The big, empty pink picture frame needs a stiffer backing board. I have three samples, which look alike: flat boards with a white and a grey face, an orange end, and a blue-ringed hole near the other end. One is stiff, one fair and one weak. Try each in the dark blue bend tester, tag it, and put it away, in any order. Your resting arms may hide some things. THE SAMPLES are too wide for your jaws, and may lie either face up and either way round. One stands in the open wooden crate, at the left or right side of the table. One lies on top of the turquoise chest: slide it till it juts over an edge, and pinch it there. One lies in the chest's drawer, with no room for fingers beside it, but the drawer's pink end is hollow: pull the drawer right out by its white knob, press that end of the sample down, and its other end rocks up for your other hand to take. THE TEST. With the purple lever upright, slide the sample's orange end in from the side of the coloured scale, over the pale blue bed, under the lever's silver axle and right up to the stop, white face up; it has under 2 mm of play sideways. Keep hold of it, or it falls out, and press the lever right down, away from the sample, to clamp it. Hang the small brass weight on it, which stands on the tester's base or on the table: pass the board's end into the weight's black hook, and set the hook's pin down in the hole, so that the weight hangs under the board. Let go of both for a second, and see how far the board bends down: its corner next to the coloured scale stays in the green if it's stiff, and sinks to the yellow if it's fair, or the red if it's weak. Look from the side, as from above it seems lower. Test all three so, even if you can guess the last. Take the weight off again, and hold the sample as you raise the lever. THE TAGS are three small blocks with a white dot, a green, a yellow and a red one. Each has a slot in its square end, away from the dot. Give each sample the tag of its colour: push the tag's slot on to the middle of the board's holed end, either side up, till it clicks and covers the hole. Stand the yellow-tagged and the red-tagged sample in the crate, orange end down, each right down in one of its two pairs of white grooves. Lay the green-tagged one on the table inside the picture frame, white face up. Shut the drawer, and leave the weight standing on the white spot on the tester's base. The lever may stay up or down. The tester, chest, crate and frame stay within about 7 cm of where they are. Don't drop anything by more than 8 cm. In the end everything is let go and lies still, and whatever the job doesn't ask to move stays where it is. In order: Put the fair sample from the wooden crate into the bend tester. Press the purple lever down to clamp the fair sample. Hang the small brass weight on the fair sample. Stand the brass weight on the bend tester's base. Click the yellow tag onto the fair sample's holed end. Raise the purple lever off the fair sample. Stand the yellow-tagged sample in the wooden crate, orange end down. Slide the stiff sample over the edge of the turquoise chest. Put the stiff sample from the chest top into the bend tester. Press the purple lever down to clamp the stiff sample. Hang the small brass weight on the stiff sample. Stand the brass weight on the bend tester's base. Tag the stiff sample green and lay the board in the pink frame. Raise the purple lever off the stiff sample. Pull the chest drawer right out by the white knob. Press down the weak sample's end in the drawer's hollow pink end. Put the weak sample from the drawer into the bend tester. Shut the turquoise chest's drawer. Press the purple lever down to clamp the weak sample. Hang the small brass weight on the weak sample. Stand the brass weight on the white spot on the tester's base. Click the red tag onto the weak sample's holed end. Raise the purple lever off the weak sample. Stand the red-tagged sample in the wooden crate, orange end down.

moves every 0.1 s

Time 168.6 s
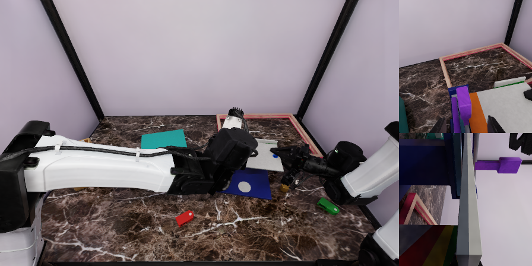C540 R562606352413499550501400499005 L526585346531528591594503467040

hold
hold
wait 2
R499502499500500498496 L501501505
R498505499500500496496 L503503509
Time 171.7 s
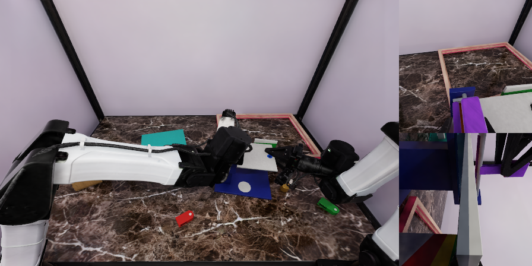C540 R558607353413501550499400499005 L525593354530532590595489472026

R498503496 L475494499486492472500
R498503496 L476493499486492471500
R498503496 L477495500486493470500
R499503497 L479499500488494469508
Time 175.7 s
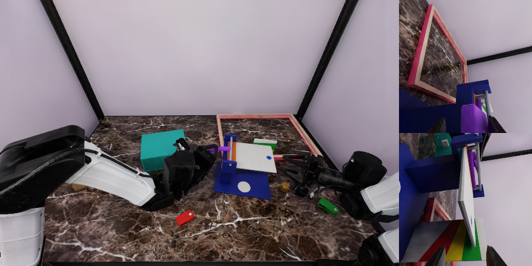C540 R568609342415505553505402517040 L513608355554515583532405497042

R519504502473515511500 L500493501
R520508502471516511500 L501493501
R521510502470516511500 L501494501
R521510503470516511500 L501494501501499497500
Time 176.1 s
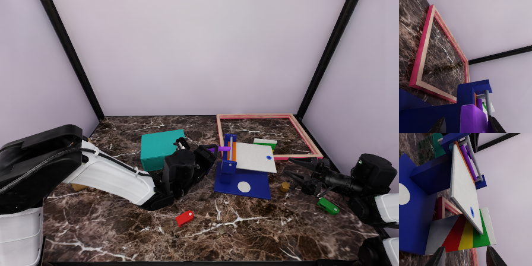C540 R572609339420511559515408537040 L513608355554516583534406497042

R521510503470516510500 L501494501501499497500
R522511503470516510500 L501494501501500497500
R522510503470516510500 L501494501501499497500
R522511503471516510500 L501494501501500497500
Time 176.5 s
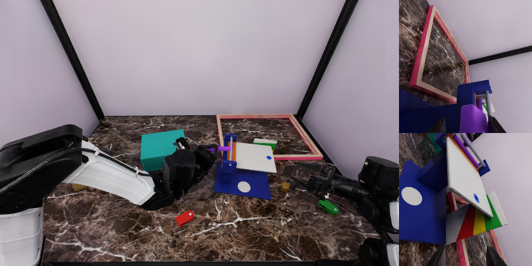C540 R576612336424519563527422556040 L513608355554516583534406497042

R522511504471516510500 L501494501501500497500
R522510504472516509500 L501495500501500497500
R523508504473516509500 L501495500
R522509503474516508500 L501495500
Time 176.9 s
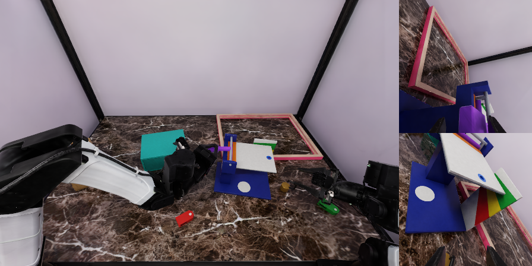C540 R580617334429529564540442571040 L513607355553516583533406497042

R522510502473515508500 L501496500
R522512502473515508500 L501497500
R523513501473515508500
R522514501473514507500
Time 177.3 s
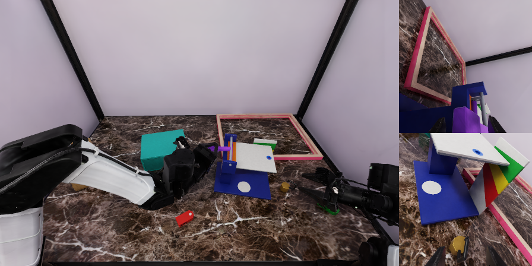C540 R584622331432539563553466578040 L513606355554514583531405496042

R522515500474514507500
R518508503482511504500 L500502500
R517507503484510503500 L500502500
R516506504486509502500 L500502500
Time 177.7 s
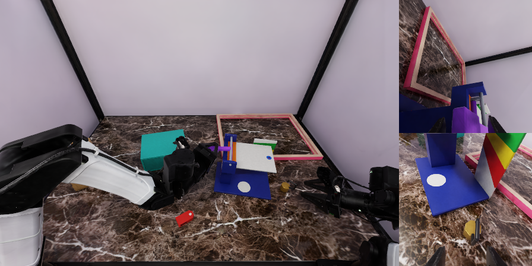C540 R586627328434546559560486579040 L513606355554514583531405496042

R517506506486509502500
R516504507490508500500 L500502499
R513502510493506499500 L500502500
R510502513495505498500
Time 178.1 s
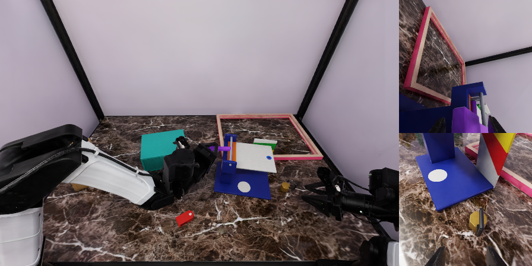C540 R587630326434550556563498577040 L513606355554514583531405496042

R509503515496505498500
R508503517497505497500
R508501518499504496500
R509499516500504496500
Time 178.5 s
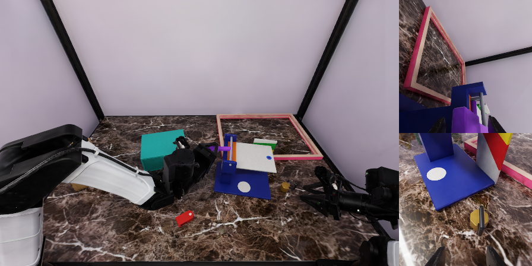C540 R587631327434552554564502577040 L513606355554514583531405496042

R510499514501504496500
R510498514502504496500
R510498513502503496500
R509498512501503496500
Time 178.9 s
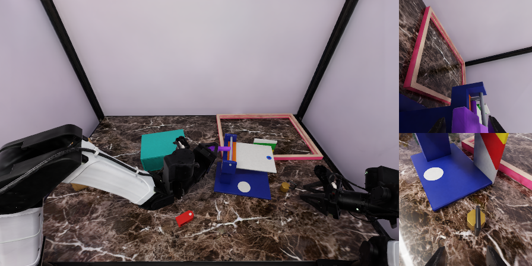C540 R587632328435553555565502576040 L513606355554514583531405496042

R508498511501503497500
R507496510502502497500
R505495508502501498500
R502496505
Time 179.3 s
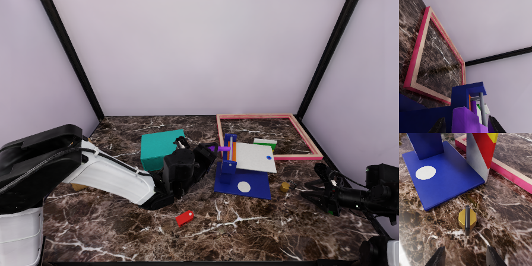C540 R589631330438554557567499574040 L513606355554514583531405496042

R500499502
hold
hold
hold
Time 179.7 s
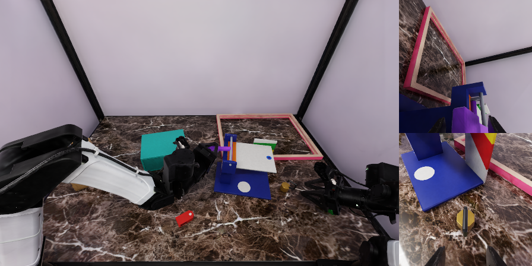C540 R589631330438554557567499574040 L513606355554514583531405496042

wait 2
R496502502
R492505505500501500500
R493505504
R493508504
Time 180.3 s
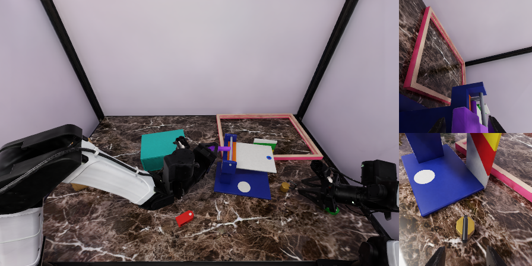C540 R587630333437553557566497575040 L513606355554514583531405496042

R495511501498503501500
R493512500498503501500
R495511499498503501500
R496510500499503500500
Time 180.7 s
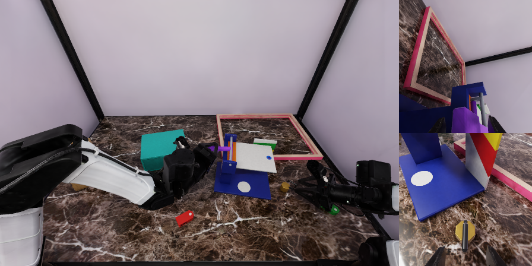C540 R586632334438553558567498574040 L513606355554514583531405496042

R496510501
R495512500
R496510499
R499508498
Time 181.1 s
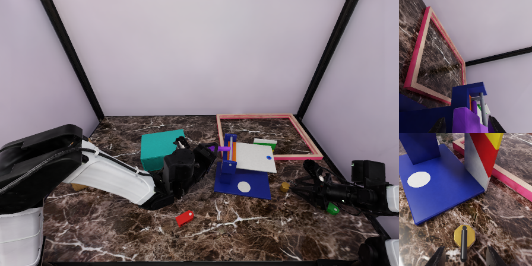C540 R584633335438553558567498574040 L513606355554514583531405496042

R500506497
R500507495
R500508494
R499508493
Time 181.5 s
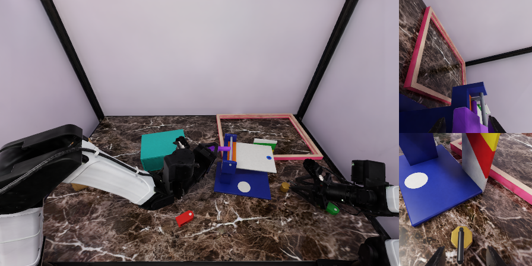C540 R584633336439553559568497573040 L513606355554514583531405496042

R499507493
R500504496
hold
hold
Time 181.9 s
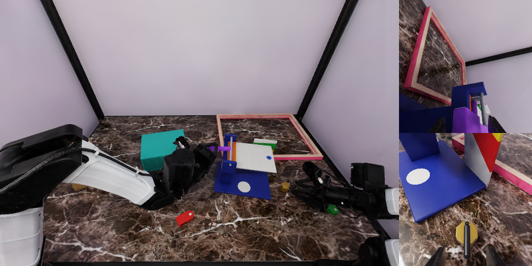C540 R584635334439554558568499573040 L513606355554514583531405496042

hold
R500499500500500500460
R500500500500500500460
R500500500500500500476
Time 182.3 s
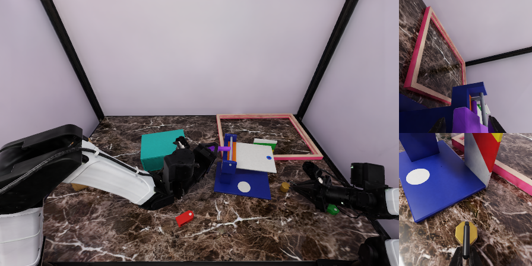C540 R584635334439554558568499573006 L513606355554514583531405496042

R500500500500500500495
R500499500500500500495
R500499500500500500495
R498482503501497500495
R497464506502494500495
R492454511501487500495
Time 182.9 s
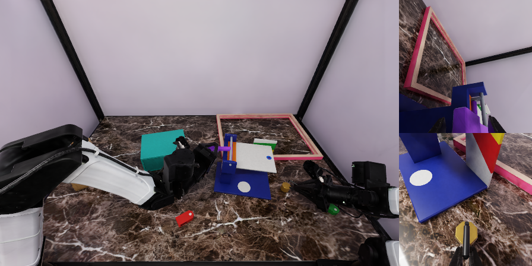C540 R584631335439555557568499574006 L513606355554514583531405496042

R487449516502480500495
R481455513500475501495
R476461506498472503495
R474462503499471504495
